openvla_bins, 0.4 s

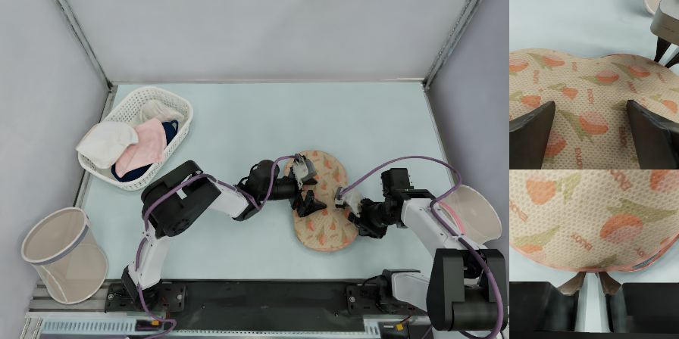R 295 167 979, -40 31 87, 41 -78 47, 11. L 178 65 995, 97 -7 24, 21 78 -59, 77. Camera 963, -2 -51 -86

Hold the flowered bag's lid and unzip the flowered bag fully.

131 120 133 127 119 116 21 128 128 128 128 128 128 227
